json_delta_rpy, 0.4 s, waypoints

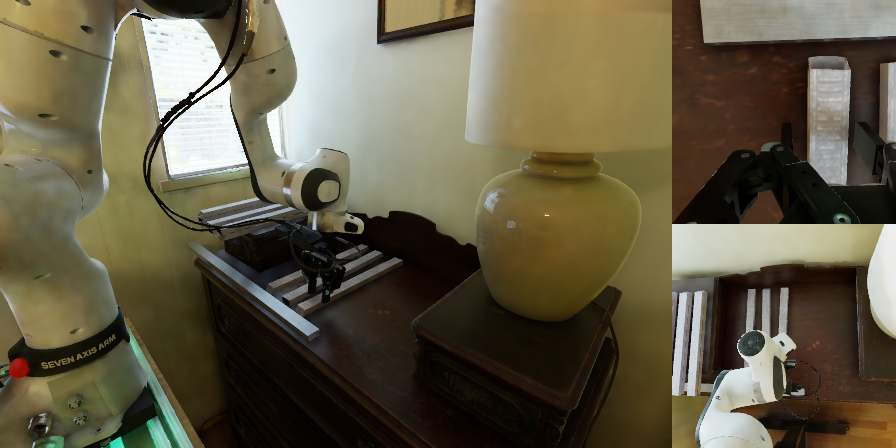R 446 -22 20, -17 -1 -98, 2 100 -1, 51. Camera 5 -563 463, 64 69 -35, 73 -68 -1

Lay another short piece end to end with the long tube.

{"arm": {"position": {"x": 3.9, "y": 5.2, "z": -16.3}, "rotation": {"roll": 0.6, "pitch": 0.1, "yaw": -0.2}, "grip": 0.53}}
